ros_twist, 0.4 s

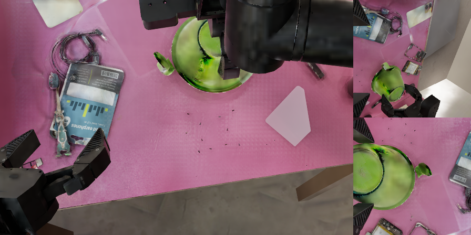R 502 -83 110, 0 -1 -100, 100 -1 0, 101. L 365 158 225, 67 -46 -59, -23 -88 42, 108. Camera 158 48 1026, 24 -4 -97, -17 -99 0

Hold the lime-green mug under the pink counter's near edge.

right_twist: {linear: {x: 0.000, y: 0.000, z: 0.000}, angular: {x: 0.00, y: 0.00, z: 0.00}}
right_gripper: {position: 0.079}
left_twist: {linear: {x: -0.033, y: -0.174, z: -0.031}, angular: {x: -1.11, y: 0.40, z: -0.22}}
left_gripper: {position: 0.108}
